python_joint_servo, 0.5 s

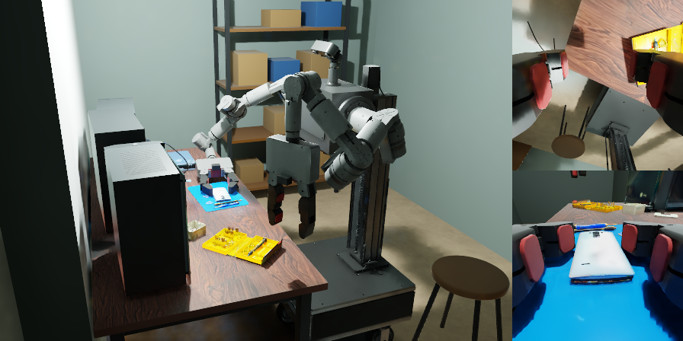R joints -35 57 -32 -19 27 -95 46, 418 -237 30, 13 98 -16, 99 -13 -1, 53. L joints -160 -55 129 -105 -82 131 -85, 379 458 174, -1 -1 -100, 39 -92 1, 106. Camera 935 1680 852, -32 -88 -34, -94 34 0
right.servo_j([-0.602, 0.991, -0.564, -0.329, 0.469, -1.663, 0.794])
right.gripper.move(0.053)
left.servo_j([-2.793, -0.963, 2.259, -1.828, -1.425, 2.281, -1.485])
left.gripper.move(0.106)

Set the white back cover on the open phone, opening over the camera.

right.servo_j([-0.618, 1.005, -0.551, -0.296, 0.470, -1.679, 0.804])
right.gripper.move(0.042)
